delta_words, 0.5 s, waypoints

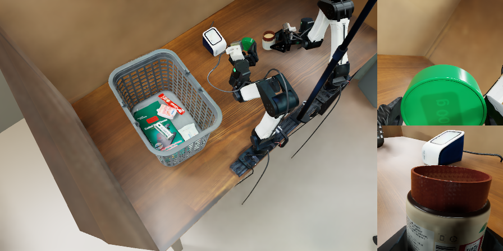R 432 1157 1108, -99 11 -3, -3 2 100, 66. L 246 947 884, 31 -11 94, 77 -55 -32, 67. Camera 1194, -1 89 46, 100 1 0

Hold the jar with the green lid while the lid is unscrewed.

R close 40 L right 11 down 8 near 4 cw 4 tipleft 2 close 11
